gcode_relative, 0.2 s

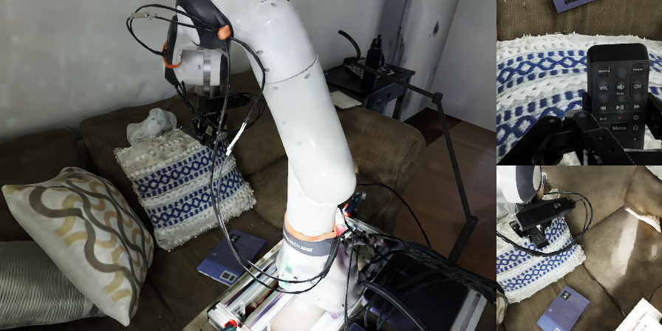R 130 507 552, -12 -1 -99, -99 13 11, 46. Camera -522 -296 1158, 60 56 -57, 69 -73 0

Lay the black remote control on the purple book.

G91 G1 X-4.6 Y-23.5 Z-13.5 A-0.2 B-0.1 C4.4 S5.8
